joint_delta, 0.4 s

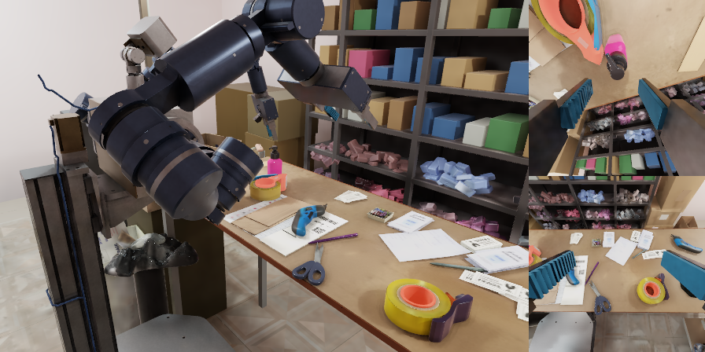R joints 131 51 83 104 -41 63 3, 262 -494 415, 79 1 -61, 1 -100 0, 92. L joints -52 114 102 -47 -30 -79 14, 559 117 208, 26 -10 -96, 37 93 1, 50. Camera -358 -980 579, 58 73 -35, 78 -62 0

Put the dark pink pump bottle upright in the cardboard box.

L513509494448496562513500
